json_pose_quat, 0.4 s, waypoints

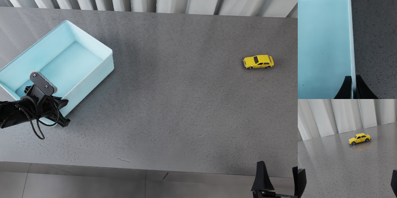R 185 -311 115, 100 -6 -7, -7 -97 -21, 99. L 373 289 91, 53 -36 -77, -61 -79 -6, 4. Camera 112 22 686, 42 1 -91, 2 -100 0
{"right": {"position": [0.185, -0.311, 0.115], "rotation": [0.053, -0.726, 0.099, -0.678], "gripper": 0.099}, "left": {"position": [0.373, 0.289, 0.091], "rotation": [0.085, 0.886, -0.314, 0.329], "gripper": 0.004}}

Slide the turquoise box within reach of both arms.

{"left": {"position": [0.367, 0.283, 0.087], "rotation": [0.122, 0.887, -0.311, 0.318], "gripper": 0.000}}
